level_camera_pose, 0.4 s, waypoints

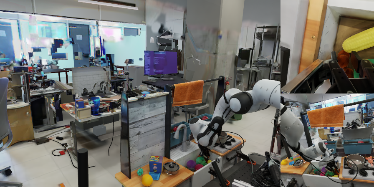R 504 789 1310, 41 90 17, -57 39 -72, 32. Camera 860, 0 23 97, 100 0 0
R626697578541590517443539428032

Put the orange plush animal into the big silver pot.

R626699580540590519443540428033
